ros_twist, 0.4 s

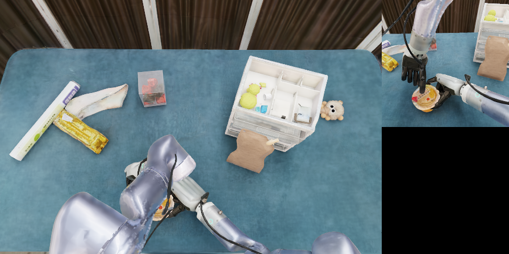R 303 70 29, -41 84 -35, 90 44 0, 57, tips -26 91 125, -39 137 139, -37 82 86, -50 86 73, -62 84 60. L 312 95 65, -70 -27 -66, 55 38 -74, 42, tips 4 94 120, 22 130 142, 25 85 86, 40 87 72, 54 84 62. Camera 232 -14 857, 36 0 -93, 4 -100 1

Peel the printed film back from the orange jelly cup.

right_twist: {linear: {x: 0.000, y: 0.000, z: 0.000}, angular: {x: 0.00, y: 0.00, z: 0.00}}
right_gripper: {position: 0.011}
right_thumb: {thumb_x: 0.000, thumb_y: 0.000, thumb_z: 0.000}
right_index: {index_x: 0.000, index_y: 0.000, index_z: 0.000}
right_middle: {middle_x: 0.000, middle_y: 0.000, middle_z: 0.000}
right_ring: {ring_x: 0.000, ring_y: 0.000, ring_z: 0.000}
right_little: {little_x: 0.000, little_y: 0.000, little_z: 0.000}
left_twist: {linear: {x: 0.002, y: 0.006, z: -0.001}, angular: {x: 0.00, y: 0.01, z: 0.00}}
left_gripper: {position: 0.046}
left_thumb: {thumb_x: 0.000, thumb_y: 0.000, thumb_z: 0.000}
left_index: {index_x: 0.000, index_y: 0.000, index_z: 0.000}
left_middle: {middle_x: 0.000, middle_y: 0.000, middle_z: 0.000}
left_ring: {ring_x: 0.000, ring_y: 0.000, ring_z: 0.000}
left_little: {little_x: 0.000, little_y: 0.000, little_z: 0.000}
